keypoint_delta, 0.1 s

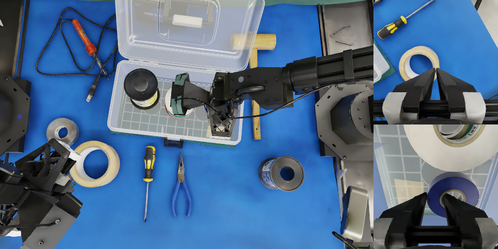R 111 645 153, 0 100 0, 8 0 100, 22. L -196 495 -34, 25 95 -16, -57 1 -82, 0. Camera 669, 5 98 19, 100 -5 0

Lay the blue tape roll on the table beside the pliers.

R500460500500501522496501478 L500500500500499500500499500
